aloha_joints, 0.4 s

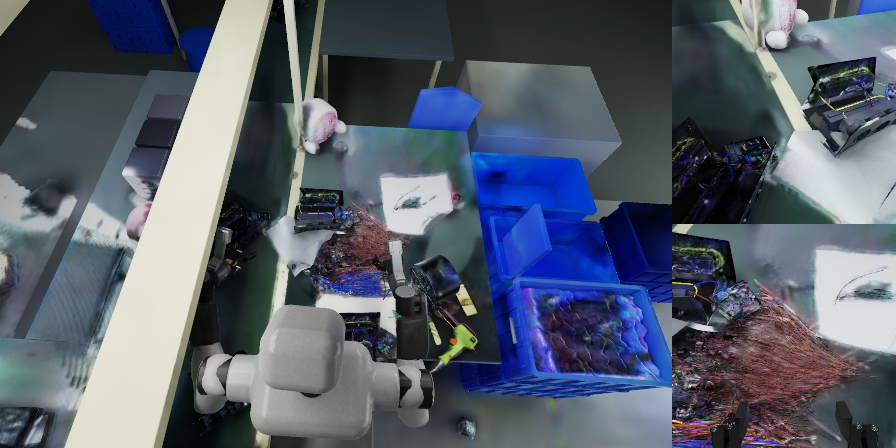R joints -9 13 2 -126 9 61 6, 464 -215 167, 80 13 -59, 17 -99 1, 70. L joints 8 18 -19 -117 2 53 -43, 465 306 166, 77 -25 -58, -30 -95 2, 70. Camera -84 -41 1376, 49 1 -87, 6 -100 2
[0.138, 0.322, -0.336, -2.039, 0.040, 0.930, -0.748, 1.00, -0.154, 0.233, 0.038, -2.196, 0.163, 1.072, 0.107, 1.00]

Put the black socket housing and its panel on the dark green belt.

[0.228, 0.297, -0.312, -2.083, 0.034, 0.775, -0.765, 1.00, -0.154, 0.233, 0.038, -2.196, 0.163, 1.072, 0.107, 1.00]
